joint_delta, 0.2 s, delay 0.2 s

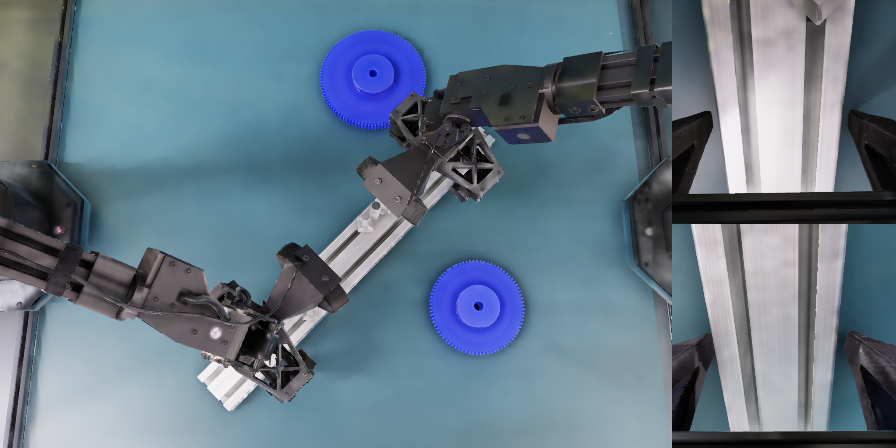R joints -14 18 25 1 49 -61, 98 -116 21, 0 -1 -100, 70 71 -1, 72. L joints -22 20 23 2 47 -67, -139 112 21, 1 -1 -100, -70 -72 0, 73. Camera -164 0 787, 23 3 -97, 1 -100 -3

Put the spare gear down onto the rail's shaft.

R505486495501515501501 L496486497500516500500
